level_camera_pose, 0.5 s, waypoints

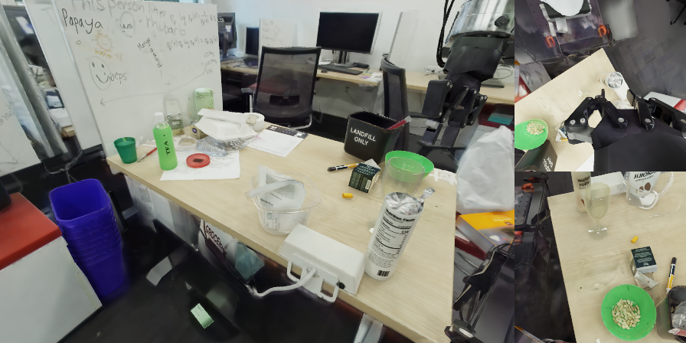R 336 190 417, -17 95 -26, -90 -26 -35, 54. Camera 505, 1 53 85, 100 -2 0
R584548354483595474410474465054

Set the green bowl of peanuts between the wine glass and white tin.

R615559396481597482410476463055
